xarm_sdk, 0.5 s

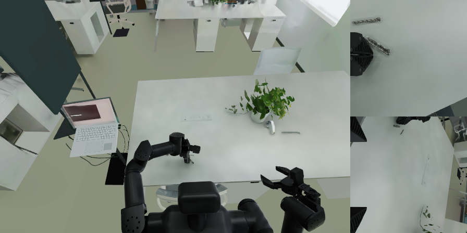R 272 -449 272, 75 31 -59, 39 -92 0, 108. L 470 -20 16, -6 -16 -98, -93 37 0, 2. Camera -95 66 1234, 64 0 -77, -4 -100 -3
right.set_servo_cartesian([271.7, -448.5, 271.5, 179.6, -54.1, 23.3])
right.set_gripper_position(850)
left.set_servo_cartesian([470.0, -20.0, 15.6, -179.8, -10.1, -111.7])
left.set_gripper_position(15)

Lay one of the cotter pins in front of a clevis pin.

left.set_servo_cartesian([469.7, -19.0, 43.6, -180.0, -10.1, -111.6])
left.set_gripper_position(0)
